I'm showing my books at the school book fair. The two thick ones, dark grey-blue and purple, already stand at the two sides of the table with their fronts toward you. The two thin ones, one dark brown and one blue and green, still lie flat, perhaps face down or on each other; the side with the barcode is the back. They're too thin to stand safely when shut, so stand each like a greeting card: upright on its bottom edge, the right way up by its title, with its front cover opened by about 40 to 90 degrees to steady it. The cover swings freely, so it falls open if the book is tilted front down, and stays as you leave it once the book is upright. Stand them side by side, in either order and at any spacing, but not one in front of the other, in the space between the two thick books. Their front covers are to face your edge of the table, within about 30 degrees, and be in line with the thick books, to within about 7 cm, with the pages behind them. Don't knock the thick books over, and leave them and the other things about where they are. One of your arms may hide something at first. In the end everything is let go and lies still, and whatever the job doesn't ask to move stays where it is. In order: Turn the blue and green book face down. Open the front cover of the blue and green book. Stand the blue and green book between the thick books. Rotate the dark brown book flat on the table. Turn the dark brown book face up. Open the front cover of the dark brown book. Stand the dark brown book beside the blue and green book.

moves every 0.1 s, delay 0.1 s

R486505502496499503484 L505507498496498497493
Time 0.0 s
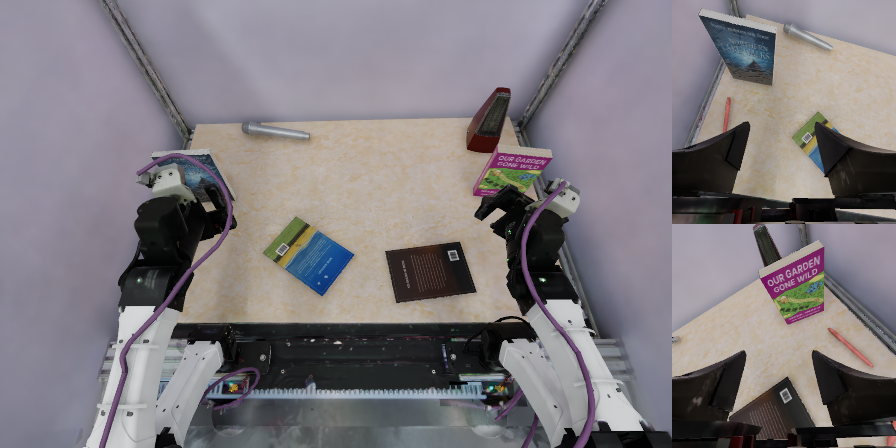C561 R591666354528530591586535463090 L425654347490540591597485517089

R471510504492497506484 L510513496493497495493
R459513505488497509489 L514519494490495492494
R470504505492499507500 L510514495492495494500
R473496505494502508485 L508512494492492493492
R473497505494503508485 L508511494492491493492
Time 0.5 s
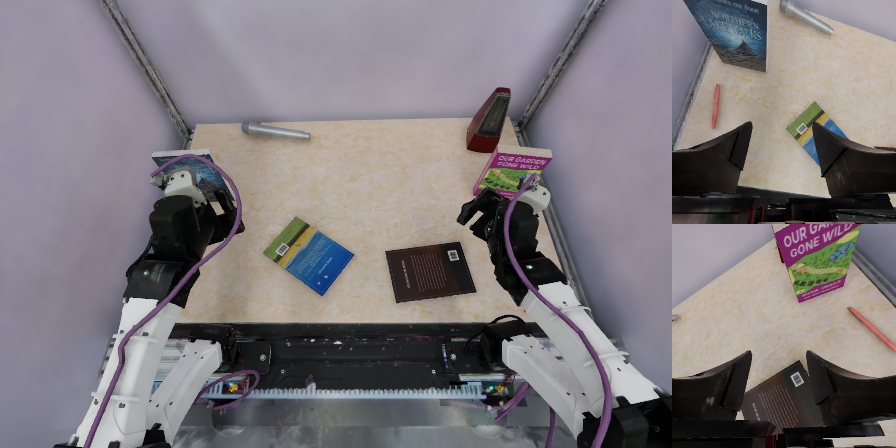C561 R580675355520545587586535462071 L429661345491550586596482520081

R462497507493501510489 L512512494491491492494
R469496507495501508500 L508507495494492493500
R471500505493502508485 L507506495494491493493
R469500505493502509485 L508505495495491493493
R460496508493500510489 L512508495493491492494
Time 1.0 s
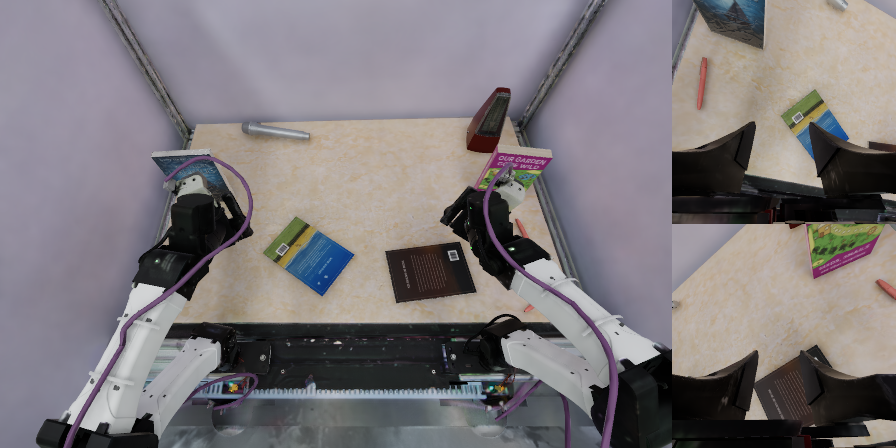C561 R566678356513558581583538460045 L434668343491561579593477528069

R467496507495500508500 L509504496495492493500
R467499506494501508486 L509506496494491493492
R465499506493500509486 L509507495494491493493
R456500508492499510489 L513508495493491493495
R464499506494499509500 L509504497495492494500
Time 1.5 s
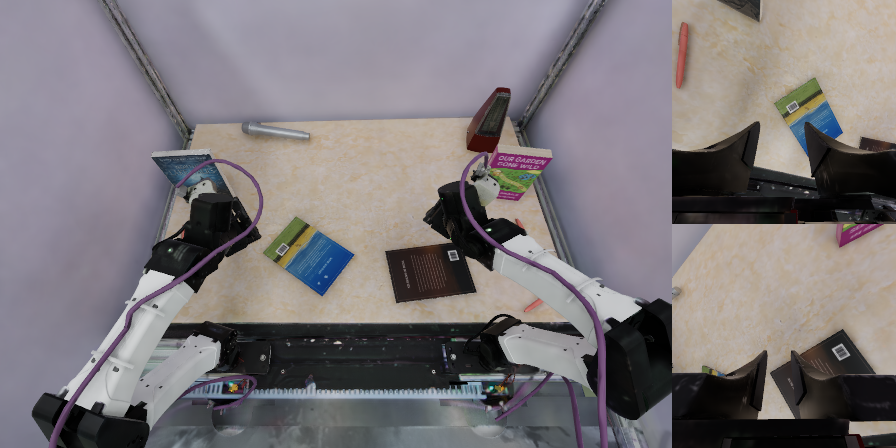C561 R553682359506567574580540457031 L440674341492571570589474536061

R462500504493499510485 L509505497495492494493
R460500505492498510485 L510506496494492493493
R451501507490497511489 L514509495493492492494
R459500505493497509500 L511506496494493494500
R460501503492497510489 L512507496493493493492
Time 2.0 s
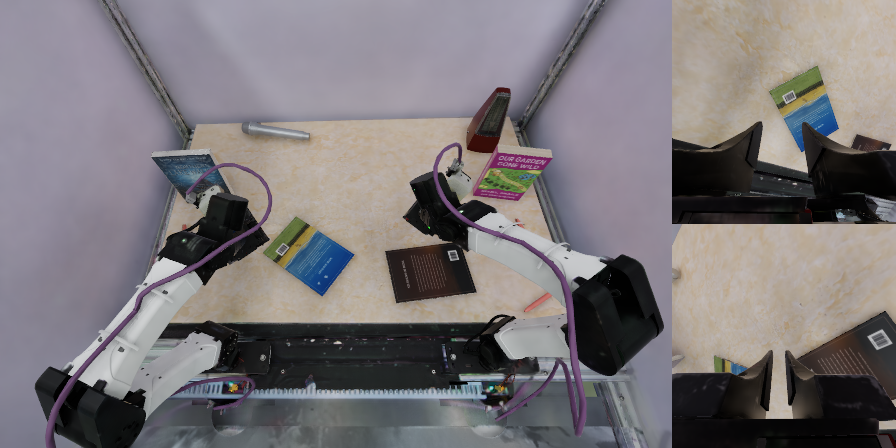C561 R539687361497576565578543454016 L445680339493578562585472545054

R459501502491497511489 L514508495493493492492
R451502506489497512493 L517511494491493491494
R458501504491497510500 L515507495493495492500
R458503501490496510500 L515508494492494491500
R457502500490496511500 L516510494491493491500
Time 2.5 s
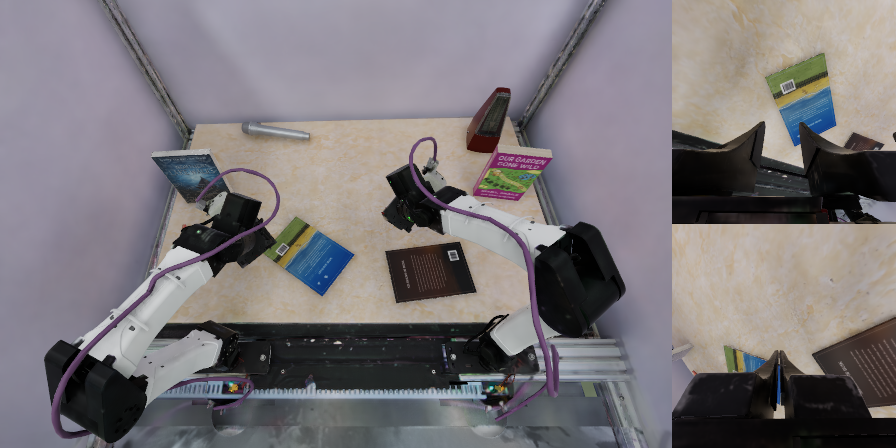C561 R526691362488583555574544450001 L449685337495584553579471553047

R450503503488495512500 L518513493490493490500
R446506503486495513500 L520516492488493489500
R446508501485494514500 L520517491487492489500
R451506499486495513500 L519516492488493489500
R454504498486495514500 L518517492488493489500
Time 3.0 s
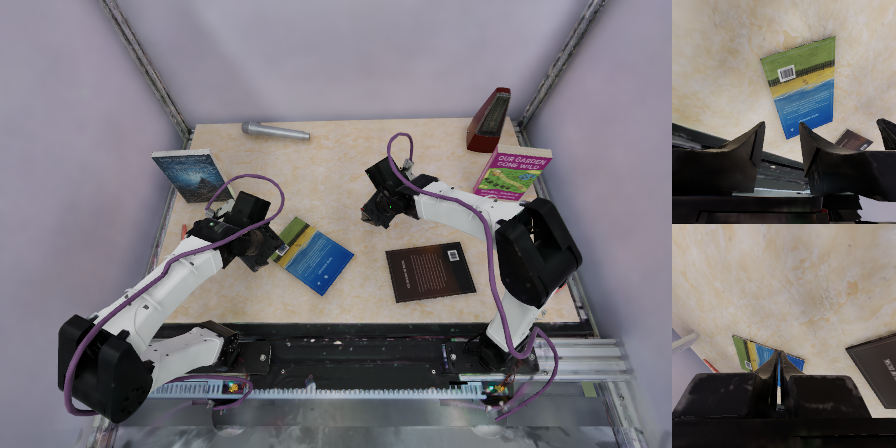C561 R510697365475588541570545446001 L455692335501592540571471564047

R457502497486495513500 L517515493489493489500
R461501498487495512500 L515514494490494490500
R468500497489495510500 L512513494491494492500
R473499496490495509500 L509512494492495493500
R477498495491496508500 L507510495492495494500
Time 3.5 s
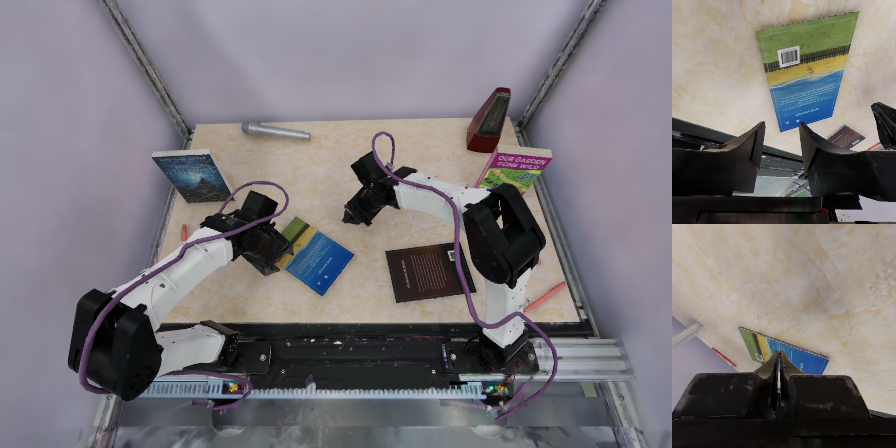C561 R499702366464589528567546442001 L460696333508595530566472570047

R480496497492496508500 L505509496493495494500
R482496497493497507500 L504509497494496495500
R484496498494497507500 L504507497495496495500
R485496499494497506500 L503508496495496496500
R486496500495497506500 L503508496494496496500
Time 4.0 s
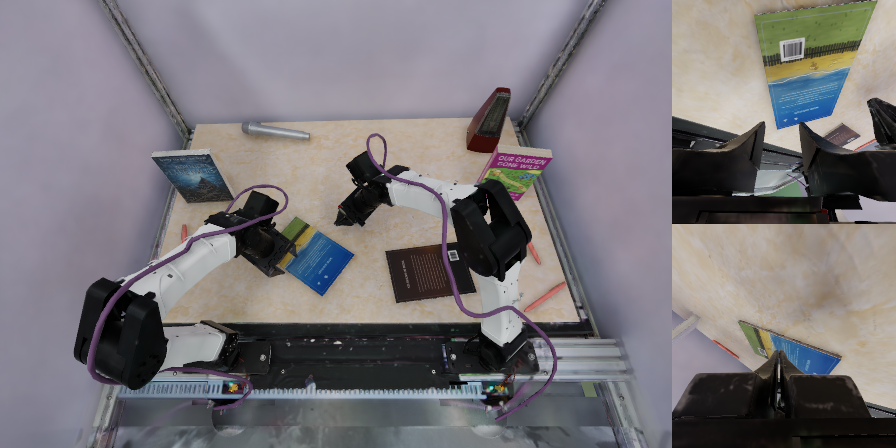C561 R493704365457588519566545440001 L462699333513596524561473574047

R488495501495498505500 L502508496494496497500
R491494501497499504500 L501506497496497498500
R493492501498499503500 L500503497497498499500
R495492501 L499502498
R496492502 L499502497
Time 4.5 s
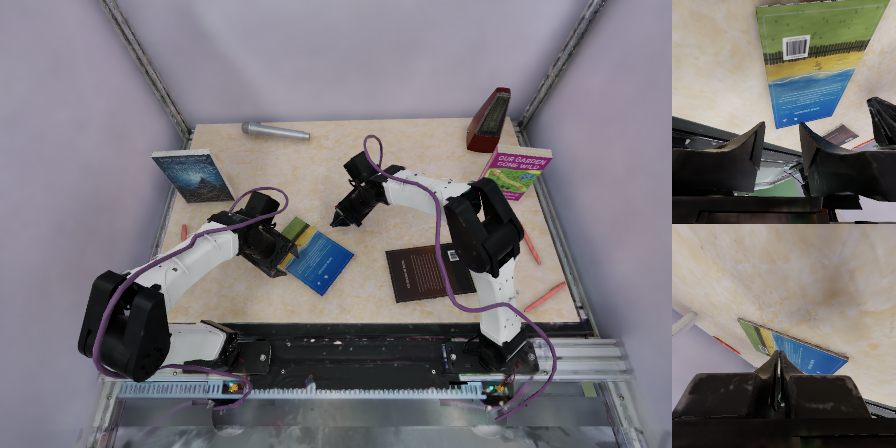C561 R491705364454588515566545439001 L463700333515597521559474576047

R496492502 L498502498
R496492502 L498502498
R497493502 L498502498
R499496501 L499502497
L499501497
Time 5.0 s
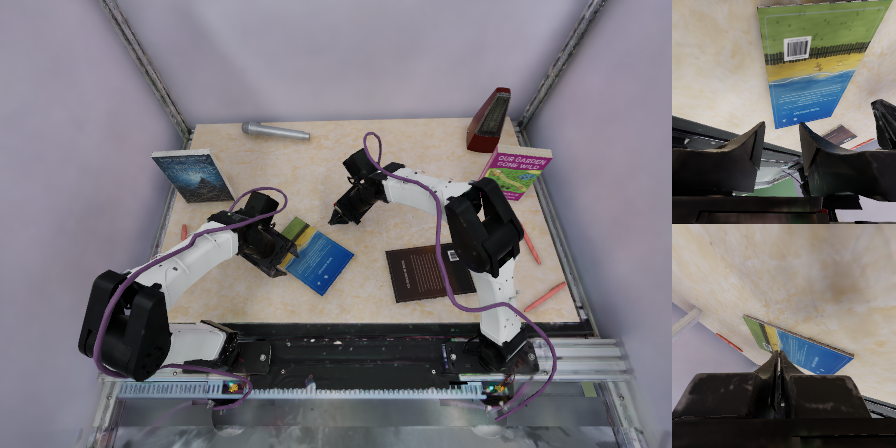C561 R490703365452587515565546440001 L463700333515597521558475577047

L499501498
hold
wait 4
R496510503 L497510502
R494518505 L495518504
R492524507 L494523506
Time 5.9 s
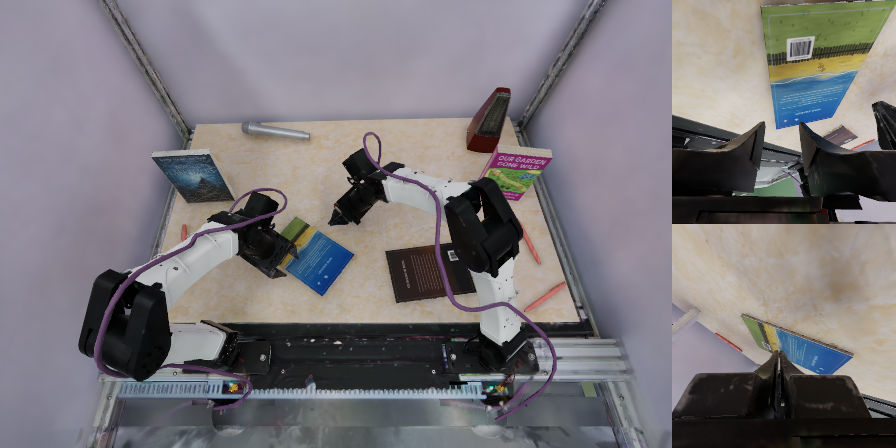C561 R490704365453587513565545439001 L462702332514597519558476578047

R493519508 L497517509
R494512508502500502500 L501512512505502498500
R494506508504500503500 L504509512506502498500
R494505508504500503500 L503510509505502498500
R495507506503500503500 L503510508504502499500
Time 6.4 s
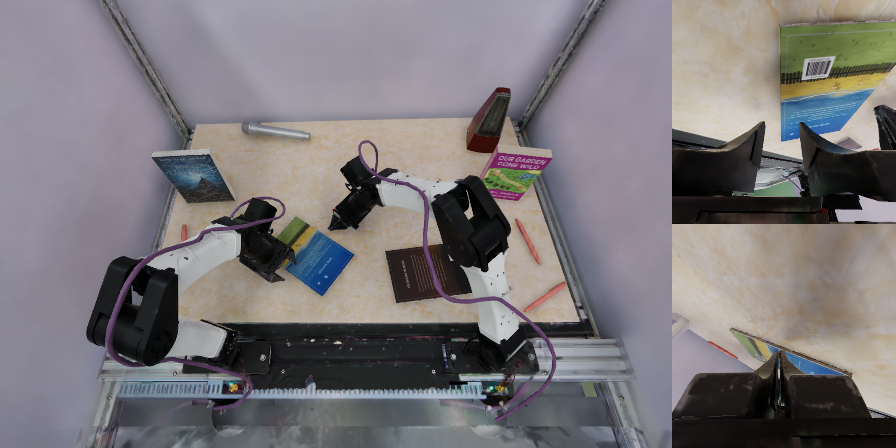C561 R489711366454588512566543438001 L460710332513598517556479580047

R497510504 L503508508504502499500
R498511502 L503507509504502499500
R499511501 L503507508504502499500
R499511500 L503507508504502499500
R500510499 L503504507504502499500
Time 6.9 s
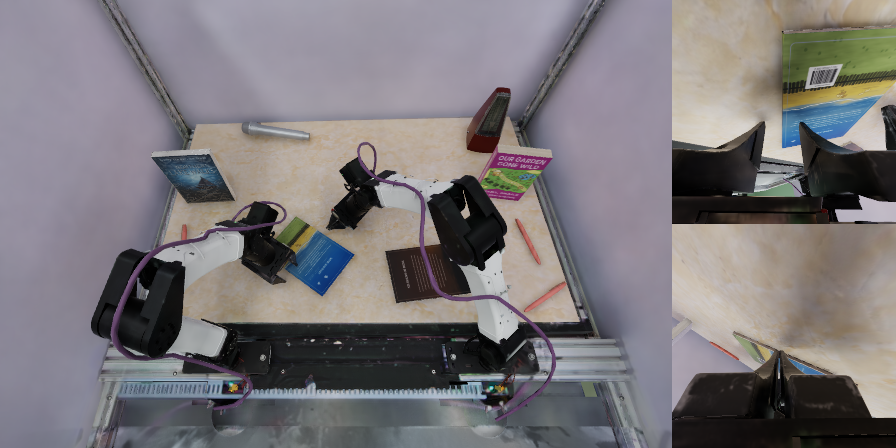C561 R488714367453587513565545439001 L460713332513598517556479580047

R501509497 L503501507504502499500
R502508497 L503499507504502499500
R503507497 L502499506504502499500
R503508496 L502499506504502499500
R503508496 L502499505503502499500
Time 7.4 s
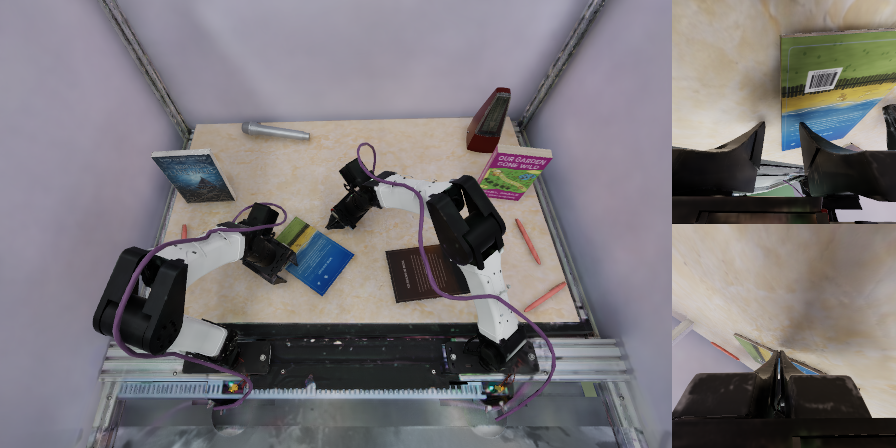C561 R487714367452587514565546439001 L460714333514597518557477579047

R502507496 L502499504
R501503498 L501499503
L500499502
L500499500
R501503500 L500501500
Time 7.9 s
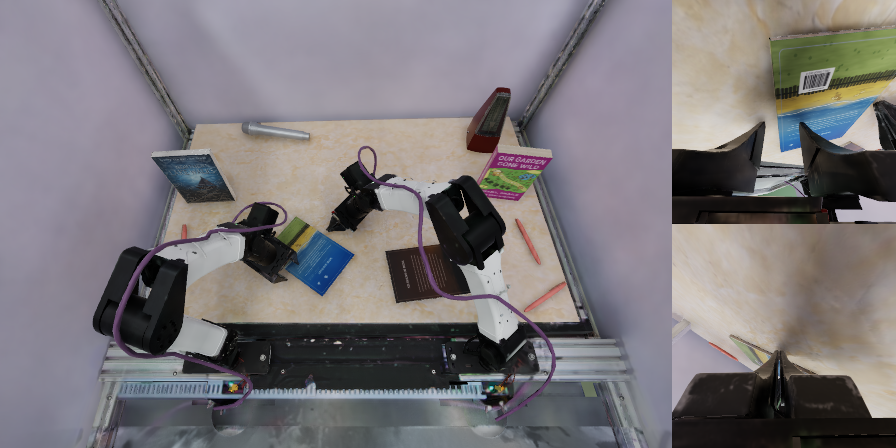C561 R488716367451586514565546439001 L461714334515597520558475578047

R501505500 L500504500
R502505500 L500504500
R502505500 L499504499
R502505500 L499503498
R502505499 L499503498
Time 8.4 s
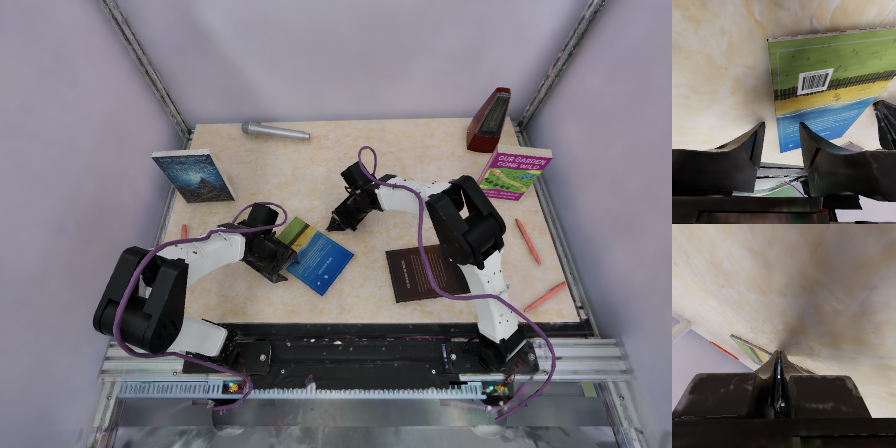C561 R487716367451586514564547439001 L461714334515597521558474577047

R502505499 L499502498
R502505499 L499503498
R502505499 L499502498
R502504499 L499502498
R502504499 L499502498
R502504499 L499502498
R502504499 L499502498
R502504499 L500502498
R502504499 L501499499
R502504499 L502496499
R502504499 L504497500
R501504499 L505498502
R501504499 L506498506
R502504499 L509499509
R502504499 L511499512
R502504499 L512498514
R501504499 L514498517
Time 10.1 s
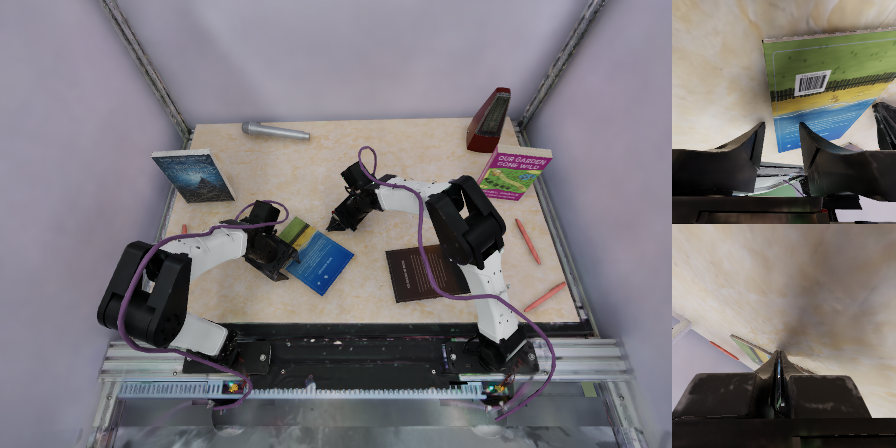C561 R487716367451586514564547439001 L462714335515597518558476578046

R500500500500500500505 L500500500500500500500
R500500500500500500505 L500500500
L497499498
L498499497
L498499497
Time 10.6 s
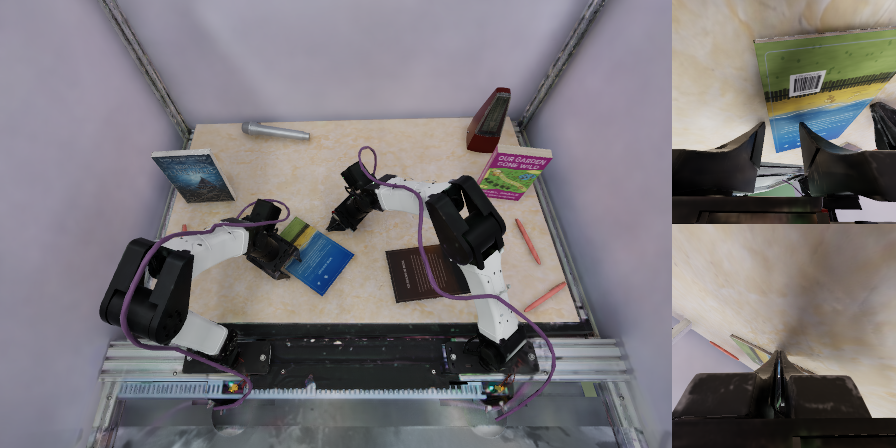C561 R487716367451586514564547439001 L463714336516597518558476578046

L498499497
R501502499500500499496 L499496496
R502504499 L499493496501499501500
R501504499 L500494497
R502504499 L501494499
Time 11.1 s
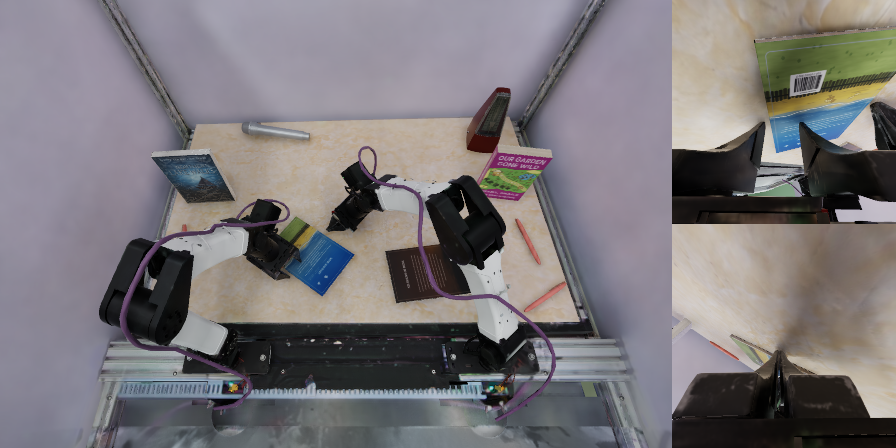C561 R487716367450586514564547439000 L462714335516597519558476578046

R502504499 L503495503
R502504499 L504495506
R502504499 L506495508
R502504499 L507495511
R502504499 L508495513
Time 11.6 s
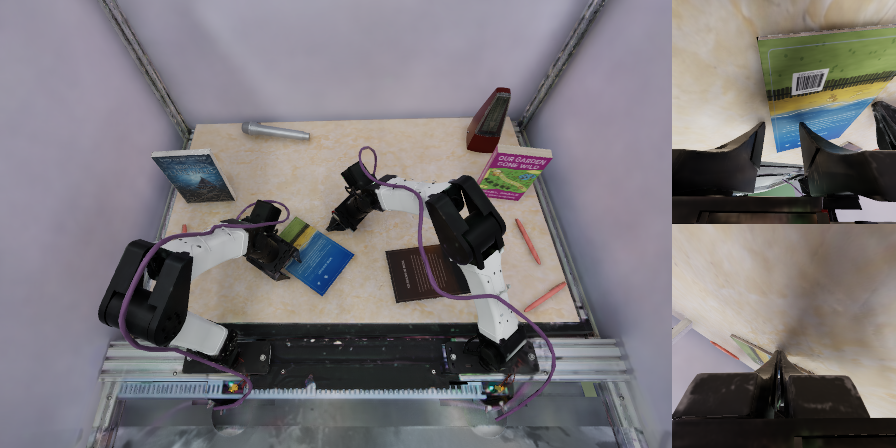C561 R487716367450586514564547439000 L463714335516597518558476578046

R502504499 L509495514
R502504499 L509495515
R502504499 L510495516
R502504499 L510495516503499501500
R502504499 L510495516503499501500
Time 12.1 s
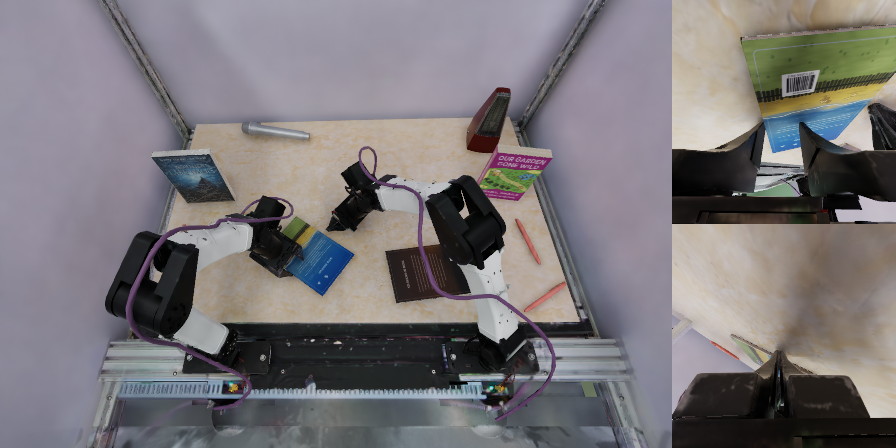C561 R487716367450586514564547439000 L464714337515597517558477578046

R502504499 L508495515503499501500
R502504499 L507495514504499500500
R502504499 L506495512504499500500
R502504499 L505495512504499500500
R502504499 L506495512504499500500
